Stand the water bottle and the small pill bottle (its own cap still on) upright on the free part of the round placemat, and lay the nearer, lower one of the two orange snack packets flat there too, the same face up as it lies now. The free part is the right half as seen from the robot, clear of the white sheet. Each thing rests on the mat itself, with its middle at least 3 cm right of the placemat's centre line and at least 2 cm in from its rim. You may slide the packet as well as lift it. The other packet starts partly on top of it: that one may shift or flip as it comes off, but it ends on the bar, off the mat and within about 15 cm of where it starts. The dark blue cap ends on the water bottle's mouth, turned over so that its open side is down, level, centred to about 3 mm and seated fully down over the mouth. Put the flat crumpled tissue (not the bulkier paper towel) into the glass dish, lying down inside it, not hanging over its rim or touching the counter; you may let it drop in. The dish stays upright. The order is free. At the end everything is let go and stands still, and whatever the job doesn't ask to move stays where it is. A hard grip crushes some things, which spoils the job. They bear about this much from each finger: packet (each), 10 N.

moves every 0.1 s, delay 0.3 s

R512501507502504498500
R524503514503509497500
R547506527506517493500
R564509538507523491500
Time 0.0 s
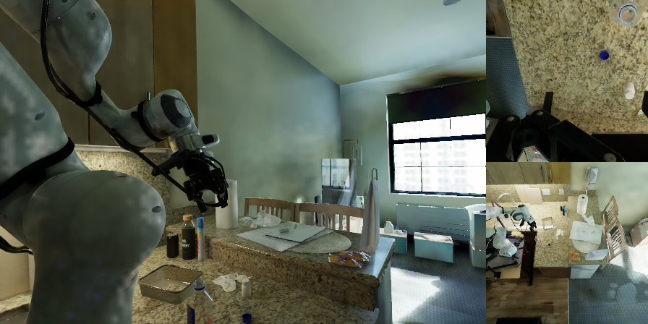C500 R481535414534594501427526564089e422441303

R574512548508526490500
R578514555509528491500
R578516559510528492500
R578517561511529493500
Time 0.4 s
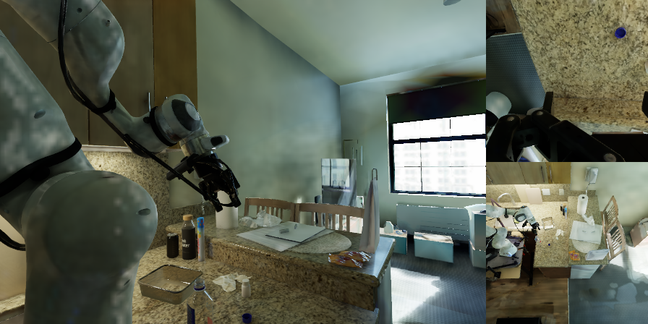C500 R494535418542591501441527576089e423439312

R577521562512528494500
R577524561512528494500
R577530559511527495500
R577536558511527495500
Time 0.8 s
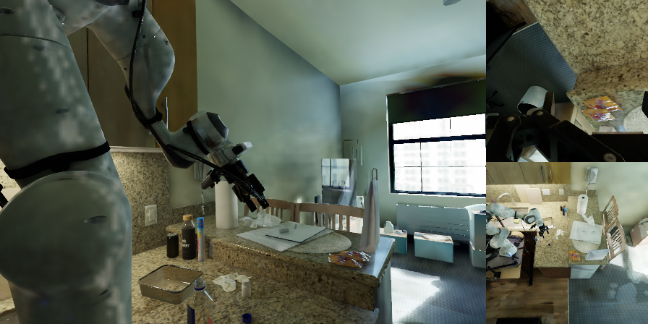C500 R517538431554584495468525591089e439436333

R576543556510525495500
R575550554509524495500
R571556551507522495500
R568559550506520494500
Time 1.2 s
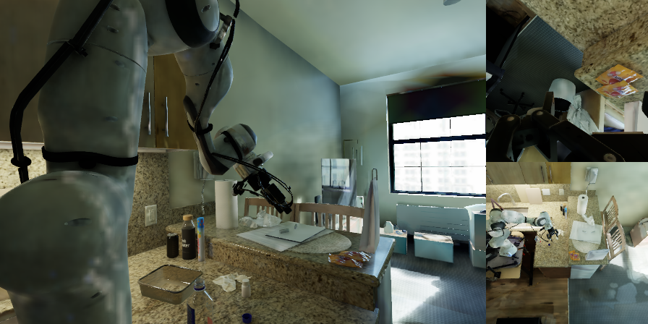C500 R540545445559580491494516599089e469441348

R566561548505519494500
R566561546505518494500
R561555542504516494500
R556549538503515494500
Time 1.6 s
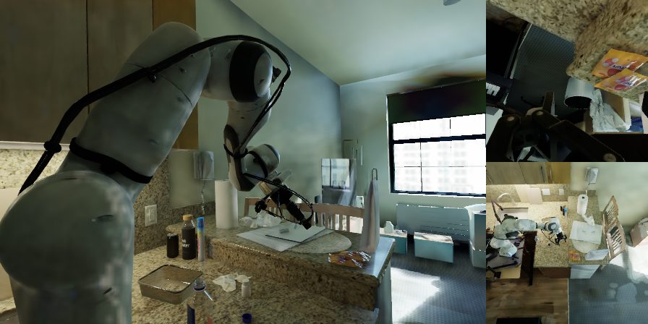C500 R560560457560578485514508599089e490458363

R545536531502512494500
R535525525502510495500
R523512517501507495500
R515502511501505496500
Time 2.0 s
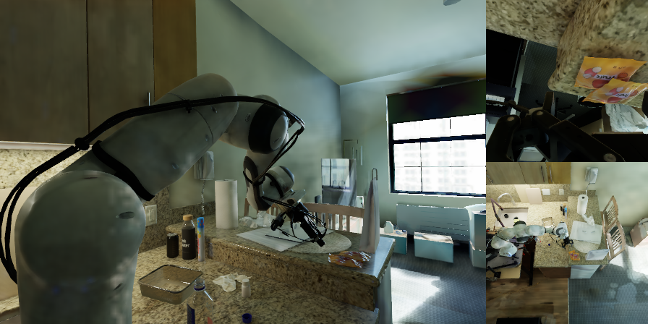C500 R575577467561577480528503596089e499479376

R510496507500503497500
R508494504499502497500
R506494502499502497500
R505495501498502497500
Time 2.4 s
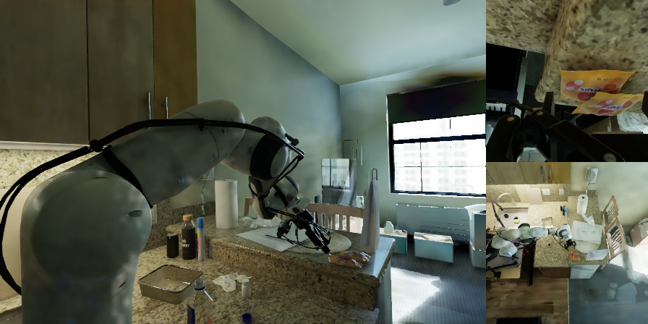C500 R581584472561577479533500594089e500490382

R503497501
R502499501
hold
R502501500
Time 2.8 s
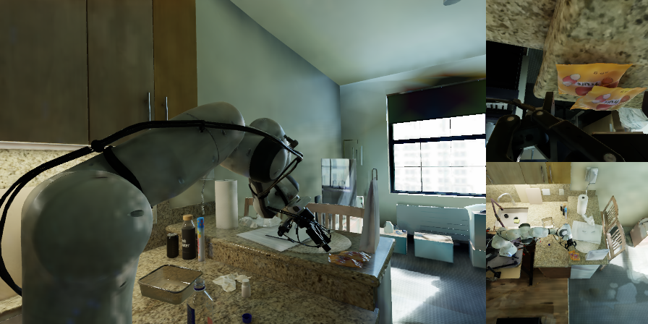C500 R582582473562575478535500594089e499492383

R502500499
hold
hold
hold
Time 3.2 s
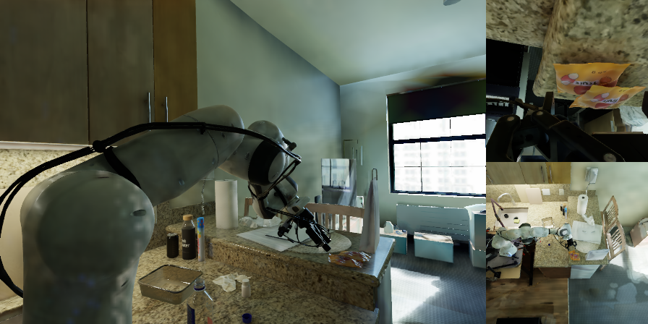C500 R582582473563574477535500594089e499493384

hold
R503506496
R507512492
R507513492
R507516493
R506517496
R504514499502498501500
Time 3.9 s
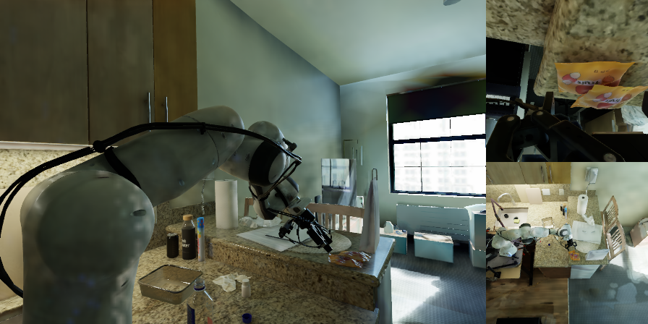C500 R584583472563574476536501593088e499494384

R503514502503498501500
R503513503503498501500
R503513503503499501500
R503513503503499501500
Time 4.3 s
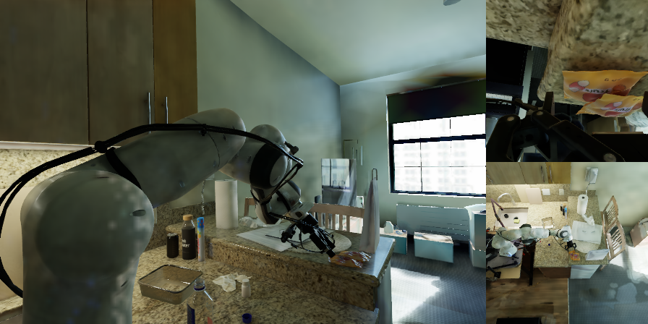C500 R585587469563573474536502593088e500495384

R504513504504499500500
R504514504504499500500
R504511505504499500500
R503509505504499500500
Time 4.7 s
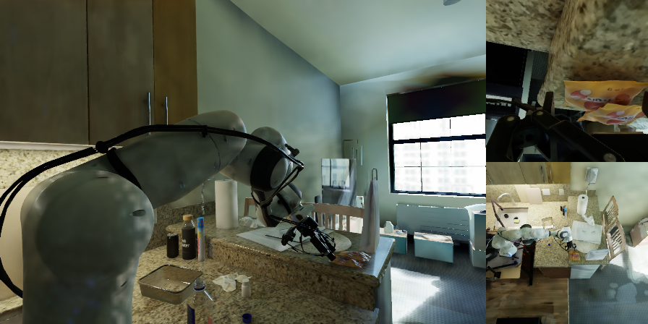C500 R585590469562574474536503593088e500497384

R502506505504499500500
R502505505504499500500
R502505505504499500500
R502505504504500501489
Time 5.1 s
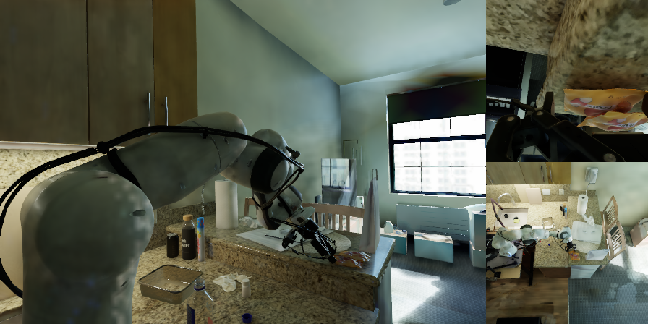C500 R586592469563574474535503594088e500498384

R501505503503500501489
R501504501502500501492
R500503499
R500503499
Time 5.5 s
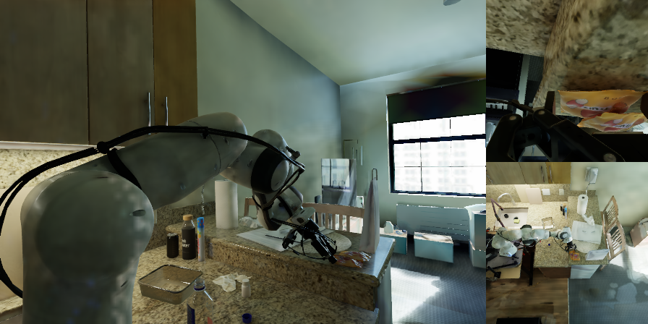C500 R586592470563574476534501594082e500498384

R499503499
R499502499
R498501499
R498501499
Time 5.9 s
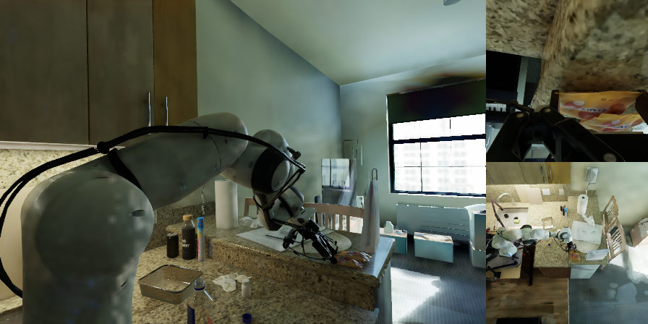C500 R586592470563575478534499594078e501498384

R498500499
R498500499
R498500499
R498500499
R498500499
R498500499
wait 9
R506496494
R513493489500500502500
R511487490503500510500
R508480493506500517500
R504473498508498522500
R501468502509497523500
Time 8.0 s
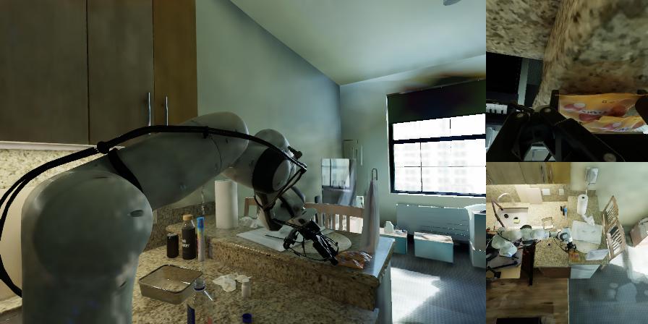C500 R587593469561576478535499594078e502497383

R498467504509497523500
R497469506509497523500
R492472508508497521500
R487475509506497520500
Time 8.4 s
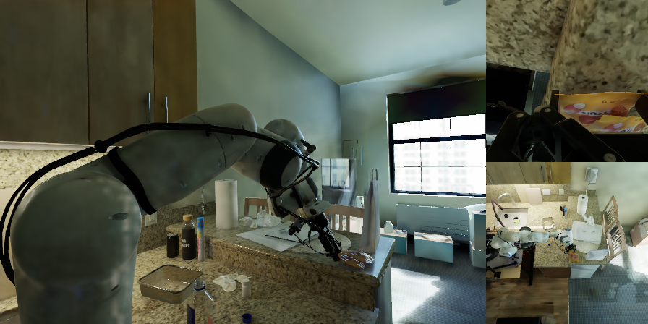C500 R586588467541590484537499593078e507494377

R478482511503498513500
R475488513501498507500
R480493510499498502500
R482494506497498500500
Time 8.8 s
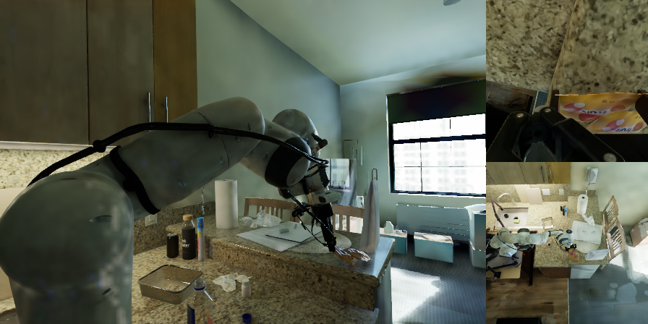C500 R581581470519598494537498593078e510491372

R485493503497499499500
R487491502497501498500
R490490501498501498500
R493490500498501498500
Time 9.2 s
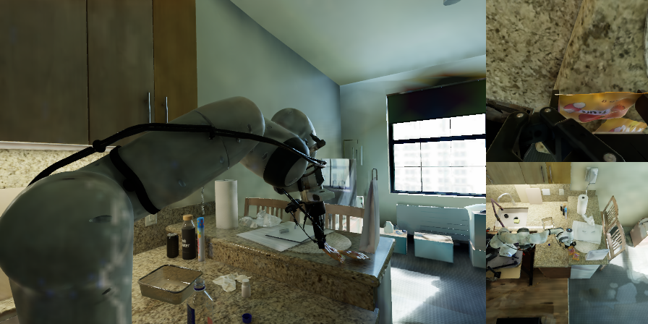C500 R573581474514599496534498594078e509490372

R496490499498501498500
R497491500498501498500
R498491500498501498500
R497492501499501497500
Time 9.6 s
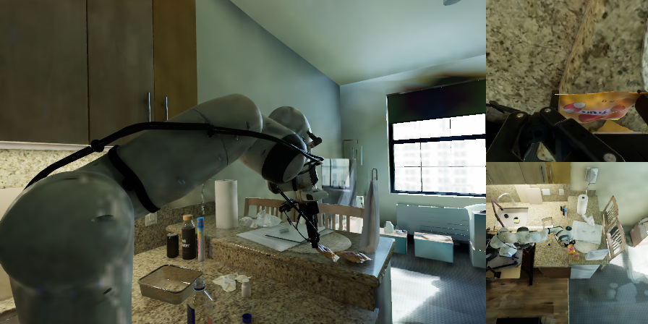C500 R568581476514599496534499594078e508489373

R498491501499502497500
R501491500499501497500
R505491500499501497500
R507492499
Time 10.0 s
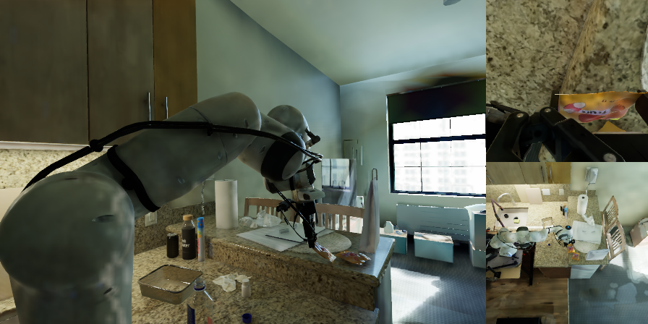C500 R565581476513599495534500594078e508488373

R508492499
R508492499
R508493499
R507495499
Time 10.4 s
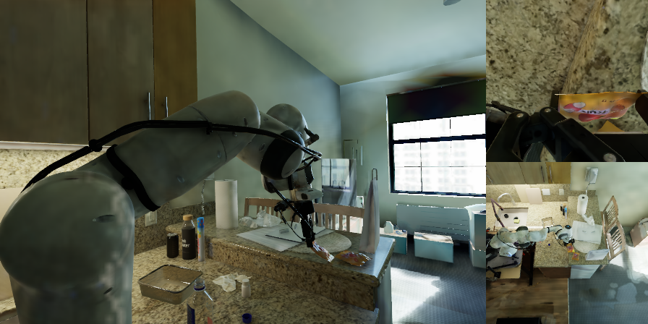C500 R564580476514599495534500594078e507487373

R505497500
R503499500
R501501501
hold
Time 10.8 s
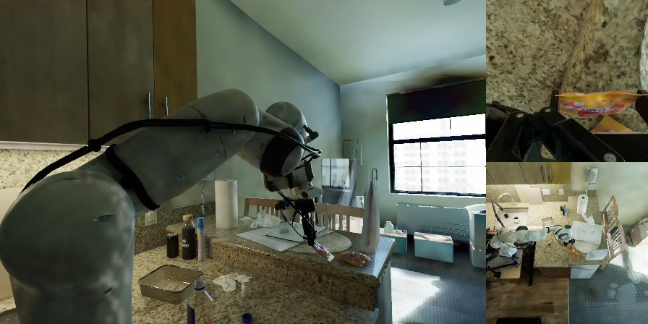C500 R566578476515599495535499594078e507486373

hold
hold
hold
hold
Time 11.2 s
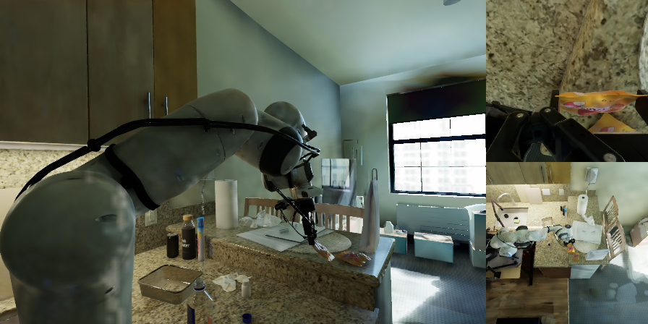C500 R566578476517598494535499594078e506486373

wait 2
R499502501
R499505504498496494500
R499508506497492486500
R499512509495487477500
R497513511495485472500
R497511510495483470500
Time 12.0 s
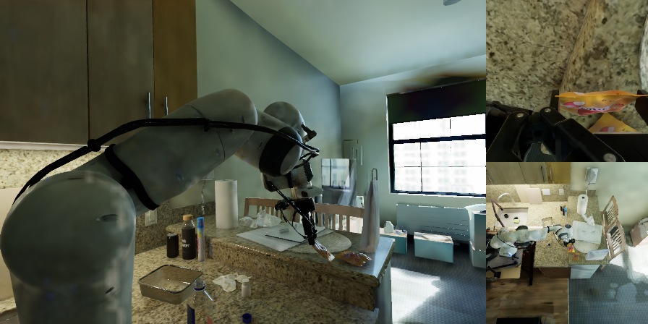C500 R566578476518598493534500594078e506486374

R498507508495481470500
R502503511497477473500
R504501514498474476500
R508499519500470483500
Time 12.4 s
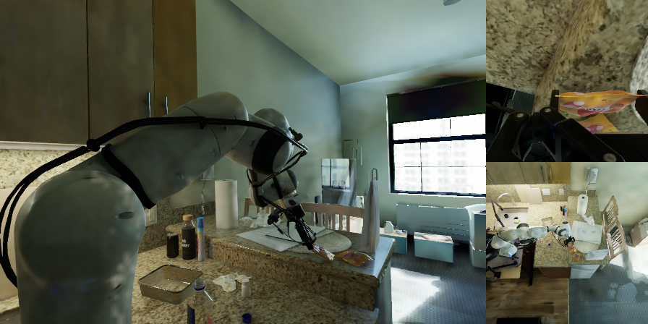C500 R566584481544589491521500598078e501486379

R510498523501467488500
R513498527501465493500
R514499529500463495500
R519502529499468498500
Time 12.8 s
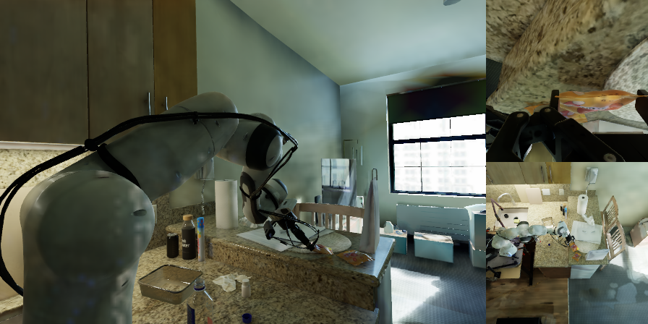C500 R568585488565576503497499600078e497486382

R524507530499472499500
R531511530499480501500
R536515531499486502500
R537518530500491504500
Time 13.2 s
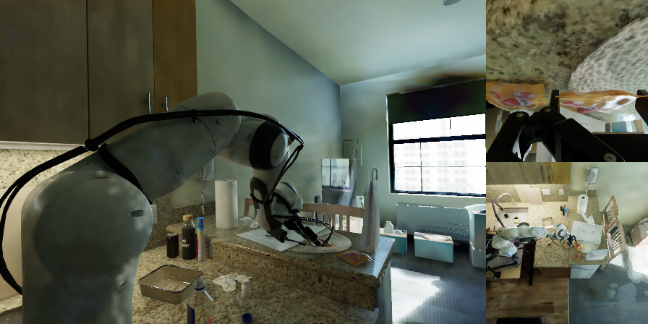C500 R574583496565572523467500595078e499488381

R537519531501493505500
R528524524501495504500
R521528517501496502500
R512523510
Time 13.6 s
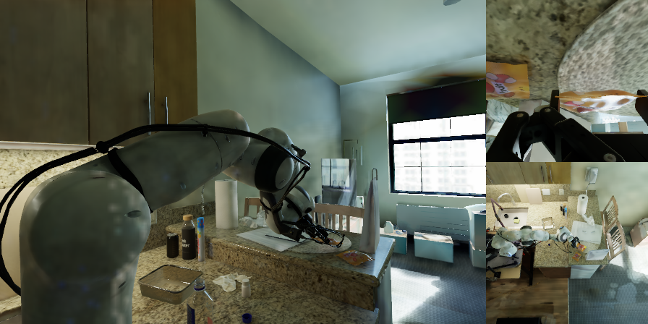C500 R584585502562573528458502591078e503499382

R505515508
R502507506
R501502505
R500502504
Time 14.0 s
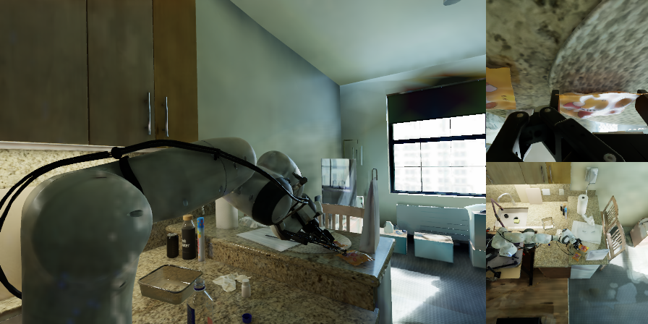C500 R590591506560575529456501590078e503514385

R500503503
R499503502
R500503500
hold
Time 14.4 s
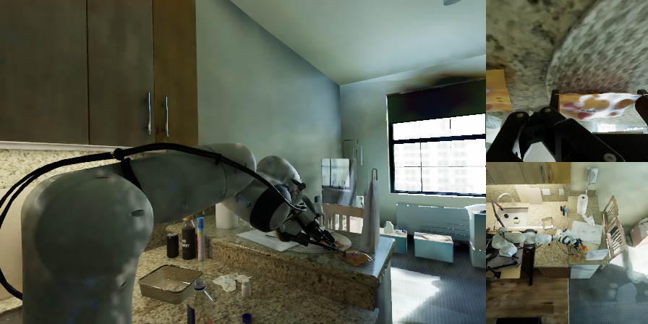C500 R590591507560574530455500589078e502517385

hold
hold
hold
hold
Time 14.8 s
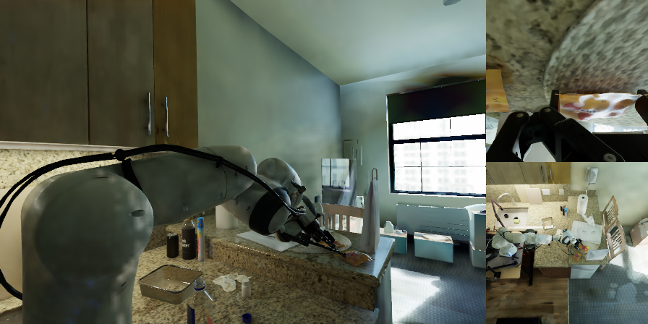C500 R590592508559574530454500589078e502518386

hold
R502501501501494499500
R505501502503489497500
R506501503503486496500
R507501503504484495500
R507501503504483494500
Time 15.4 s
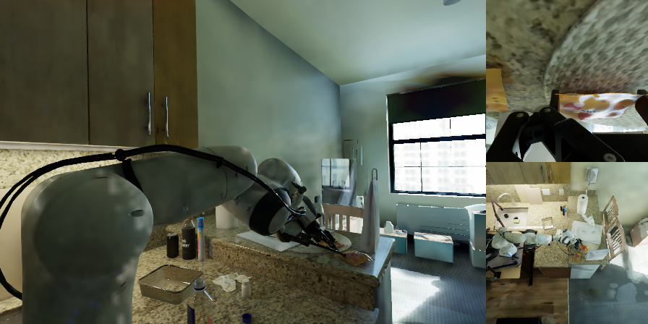C500 R591592508559574532452500588078e502519385

R504501503503487495500
R501501502501491496500
R499500502500495497500
R498500502500497498510
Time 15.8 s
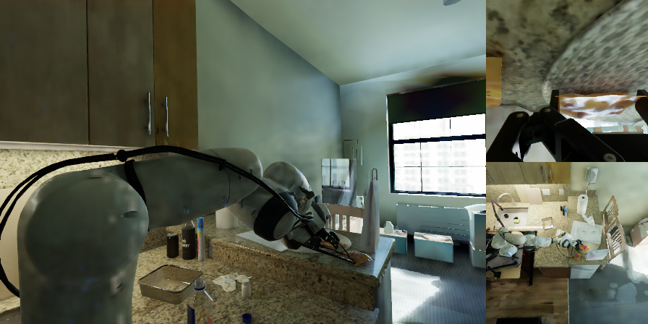C500 R593592509556571544440498580078e505520382

R498500502500498498510
R498500502500498498508
R498499502
R498497502
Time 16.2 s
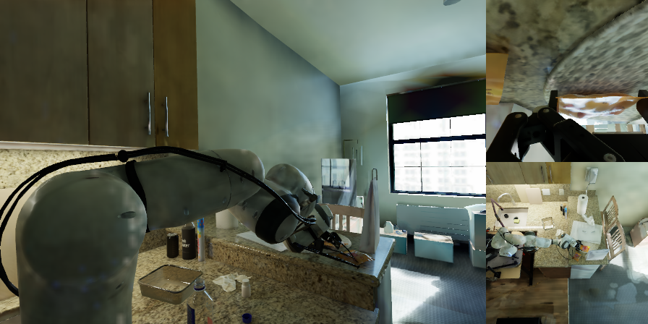C500 R594592509555570546436499577084e506521381

R499497501
R500497501
R500498500
hold
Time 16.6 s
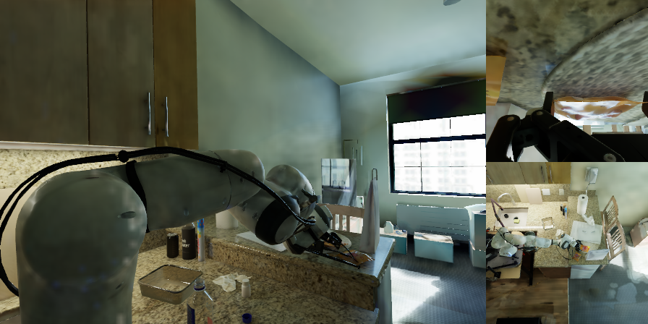C500 R593593509555569547435500576089e506521381

hold
hold
hold
hold
hold
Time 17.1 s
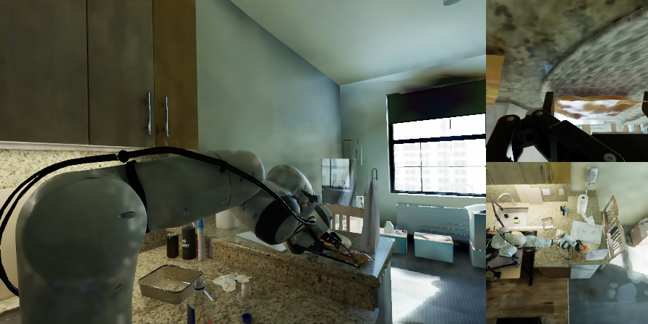C500 R593592509555569548435500576089e506521381

hold
hold
hold
hold
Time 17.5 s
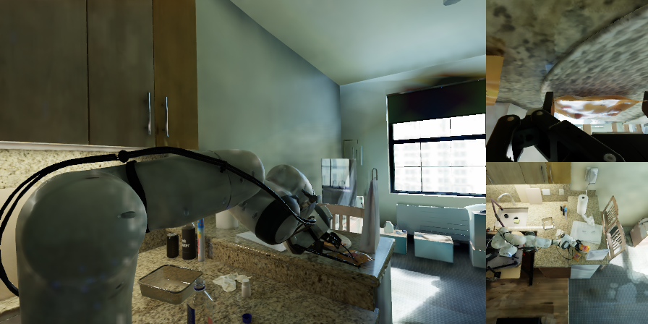C500 R593592509555569548435500576089e506521381

hold
hold
hold
R497488497
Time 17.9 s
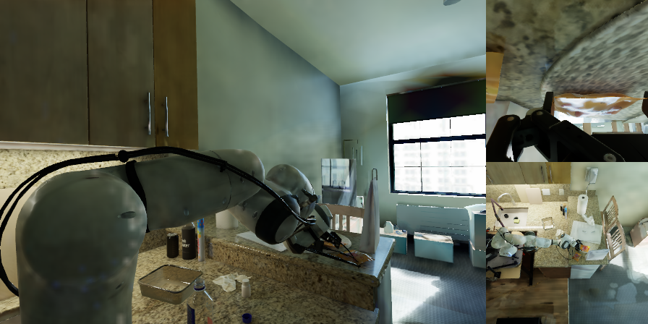C500 R593592510555568548435500576089e506521381

R495476495
R489462484
R483452474
R461460460498505504477
R440470449496510507477
R417494447494516510480
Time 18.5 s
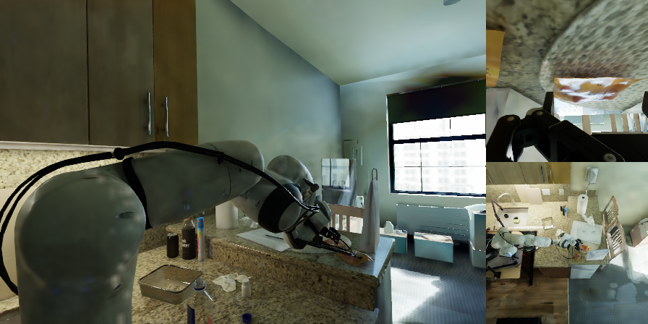C500 R592585509556567549435499576089e507512380

R398518446491521513489
R388537447490524514500
R391535452491525513500
R398528457492525511500
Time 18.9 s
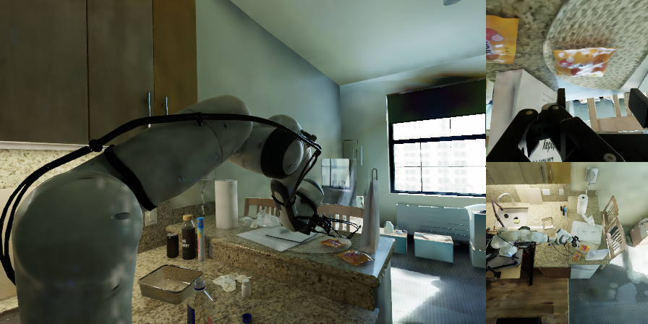C500 R580574501556569545443494582066e505488376

R403523460493525511500
R405523464494524510500
R405525468495523510500
R405528470495521510500
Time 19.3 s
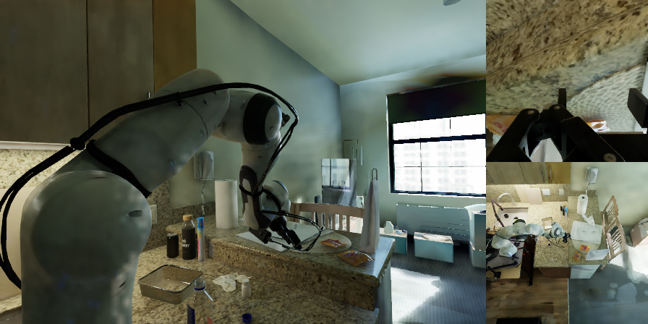C500 R549586489554580525466494594065e494473376

R406531473495520510500
R415528477496518509500
R424525481496516508500
R442518487497512506500
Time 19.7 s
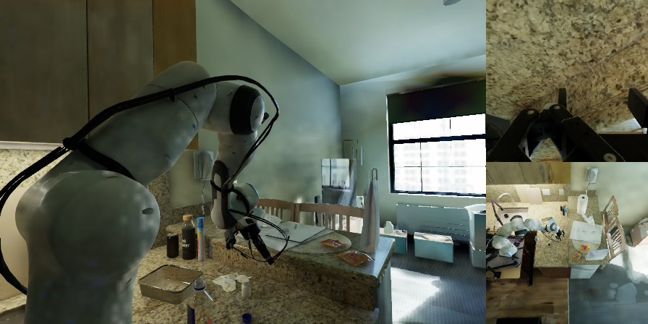C500 R521596478550586509489496599065e486468379

R455513492497509505500
R471508498498505504500
R480505502498503504500
R486503505498501503500
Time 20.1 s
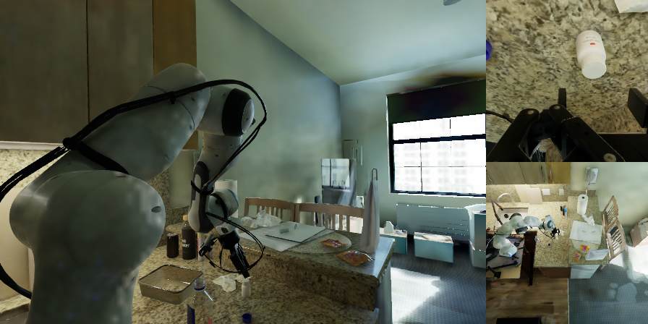C500 R502603471545589500505498600065e481468381

R487502506498501503500
R487502506498500503500
R487502506498500503500
R489501507
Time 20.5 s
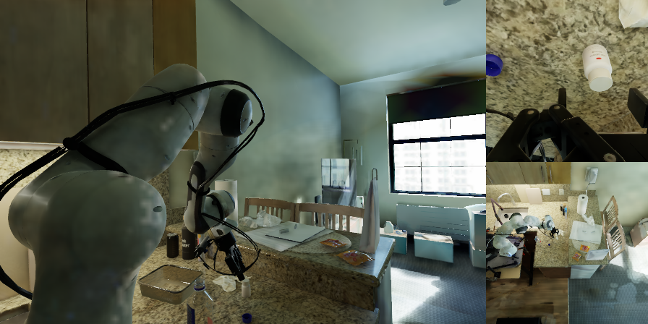C500 R499604469544590498508498600065e480468382

R493502507
R497502506
R499503504
R500503502
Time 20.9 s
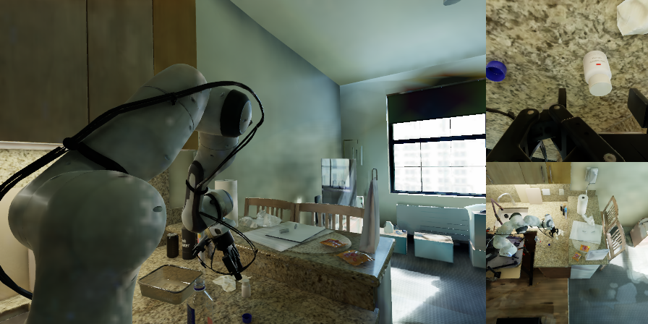C500 R496604469542591497509499600065e480468382

R500502501
hold
hold
hold
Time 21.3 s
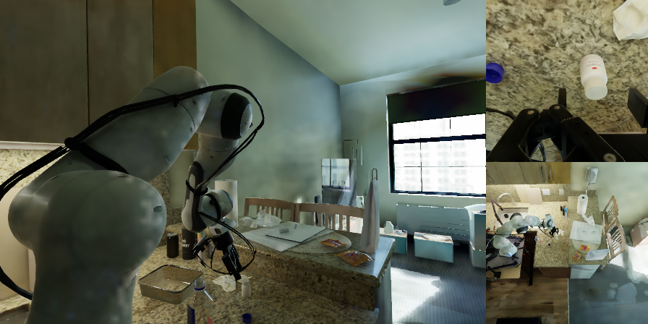C500 R495605471541591496508500600065e480469383

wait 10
R506509500
R509517501
R510519501
R509523503
R508525506
R507524509
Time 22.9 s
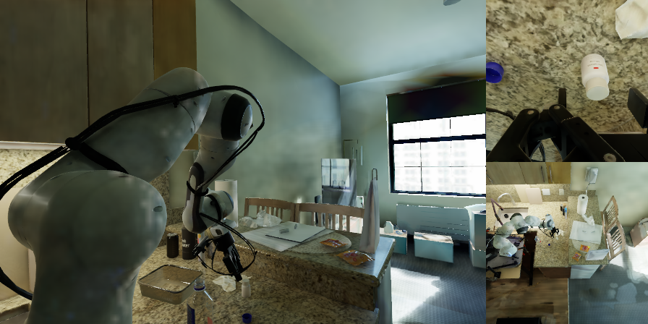C500 R497606470541591496509501600065e480470383

R506523510503499500500
R504518511503499500500
R503517510504499500500
R503516510504499501500
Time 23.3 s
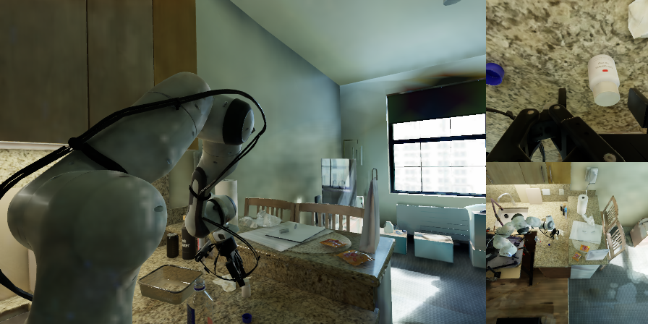C500 R499610469542591494509503600065e481472385

R504517509504499501500
R504518509504499501500
R504517509504499500500
R502515509504499500500
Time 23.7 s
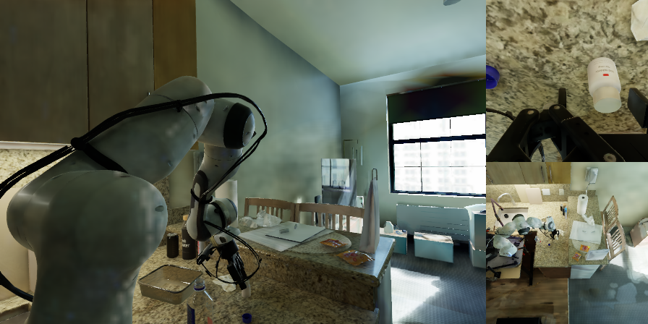C500 R500613469542591493509503600065e481474386

R500513509504499501500
R499511509504500501460
R500510509504500501460
R500509509504500500460
